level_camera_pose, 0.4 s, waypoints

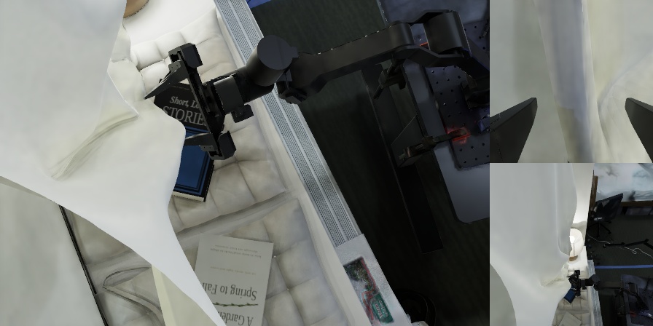R -128 871 294, -83 -27 -49, -36 -41 84, 76. Camera 1208, 0 97 25, 100 0 0
R468718323417473451464459584076

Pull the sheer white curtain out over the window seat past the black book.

R466716322417473451464459584010
